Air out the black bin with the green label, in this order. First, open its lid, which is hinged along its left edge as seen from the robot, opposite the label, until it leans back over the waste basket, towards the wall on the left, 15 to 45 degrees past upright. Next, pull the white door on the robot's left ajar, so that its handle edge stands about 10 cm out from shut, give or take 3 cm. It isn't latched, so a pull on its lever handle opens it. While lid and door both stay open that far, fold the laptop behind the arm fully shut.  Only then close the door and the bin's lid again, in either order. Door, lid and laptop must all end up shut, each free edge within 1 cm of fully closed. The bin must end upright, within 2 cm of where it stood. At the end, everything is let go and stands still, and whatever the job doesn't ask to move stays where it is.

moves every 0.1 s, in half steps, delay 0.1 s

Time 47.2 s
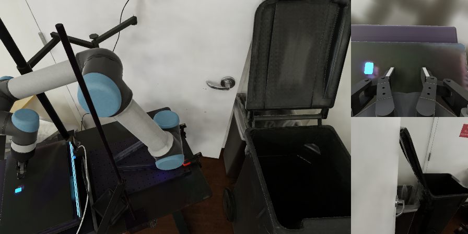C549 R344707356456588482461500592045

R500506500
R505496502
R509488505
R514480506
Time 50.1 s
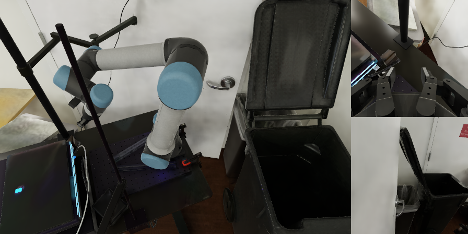C549 R401694415450580532548495588045

R571520537504530509500
R529510515503514505500
R504502505
hold
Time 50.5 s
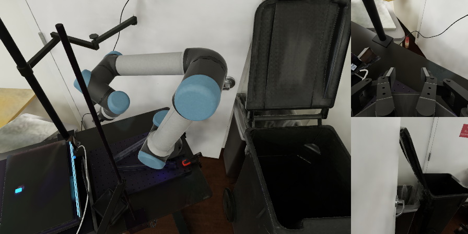C549 R413697421452577543563496578045

hold
hold
R498500505498502501500
R502502519498508501500
R508504540497518504500
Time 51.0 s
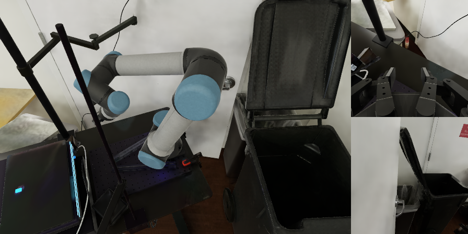C549 R413697421452577543564497577045

R516508561498530505500
R524510582499540507500
R533514595500548509500
R547516606498554510500
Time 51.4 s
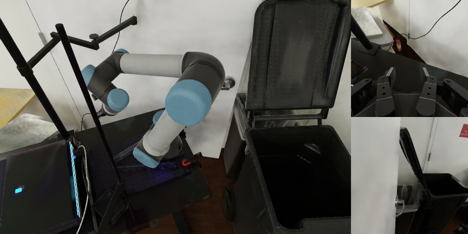C549 R416699433459576550577500564045

R558518612499560512500
R573518614500566513500
R585520612502570514500
R600520605502572514500
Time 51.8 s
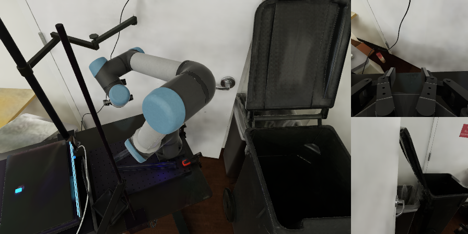C549 R427702453475573563595506530045

R609522596504572513500
R614522585504570513500
R619522571506570513500
R619520558505566511500
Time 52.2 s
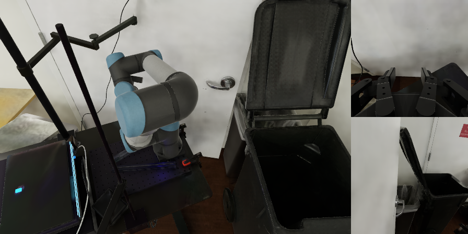C549 R446705470499571571598515487045

R617518545507564510500
R610518534509558509500
R600516523509554509500
R586514512507546505500
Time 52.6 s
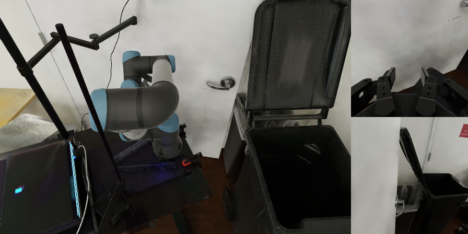C549 R467709478522568570585522451045

R572512507504538505500
R552510502504528503500
R534506501504518503500
R513502500503508501500
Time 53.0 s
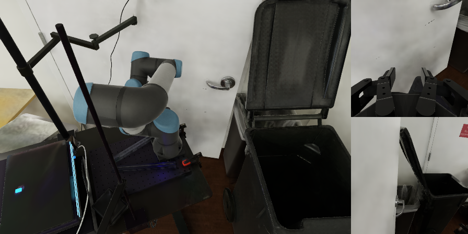C549 R479711479536567565571526435045

R504502500
hold
hold
hold
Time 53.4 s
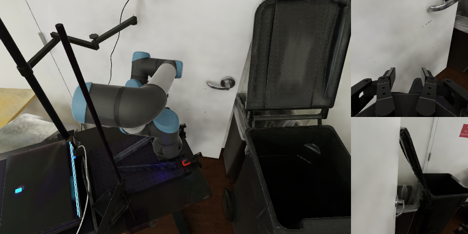C549 R480711479537566565570527433045

R512500512501506502500
R547498542507524505500
R602498582516548510500
R660502611527572514500
R714514616534586515500
